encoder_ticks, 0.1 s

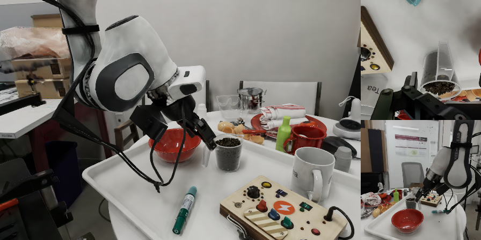R joints 21 40 -14 -141 11 207 13, 554 12 109, 48 -12 -87, 21 98 -2, 83. Camera 164 -369 405, 59 71 -39, 75 -66 -5
2291,2499,1892,449,2176,4399,2196,83

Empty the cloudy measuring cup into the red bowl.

2253,2559,1915,508,2152,4406,2210,58
